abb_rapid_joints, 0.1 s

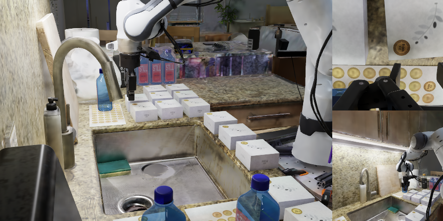R joints -36 27 -10 -102 8 129 -37, 473 -453 82, 2 2 -100, 19 98 2, 40. Camera 875 772 459, -39 -87 -32, -91 41 0
MoveAbsJ [-35.5,27.3,-9.9,-101.9,7.8,128.7,-37.2], vmax, fine, tool0;
g_MoveTo 40.5;

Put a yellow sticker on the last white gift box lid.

MoveAbsJ [-31.5,32.7,-9.1,-94.2,6.2,126.4,-29.9], vmax, fine, tool0;
g_MoveTo 40.1;
